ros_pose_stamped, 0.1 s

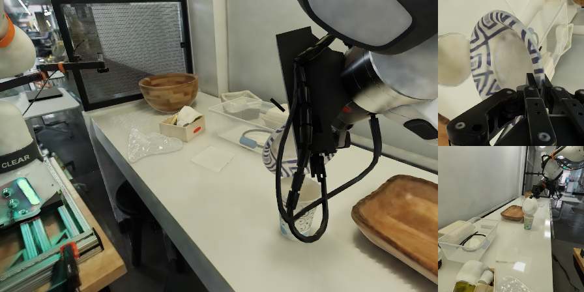R 415 -488 261, 44 68 -59, 33 49 81, 10. Camera 36 -701 428, 57 68 -46, 75 -66 -6
pose: {position: {x: 0.4147, y: -0.4879, z: 0.2615}, orientation: {x: 0.258, y: 0.854, z: 0.435, w: 0.125}}
gripper: {position: 0.0100}

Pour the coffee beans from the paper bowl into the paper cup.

pose: {position: {x: 0.4108, y: -0.4910, z: 0.2584}, orientation: {x: 0.261, y: 0.854, z: 0.433, w: 0.122}}
gripper: {position: 0.0101}
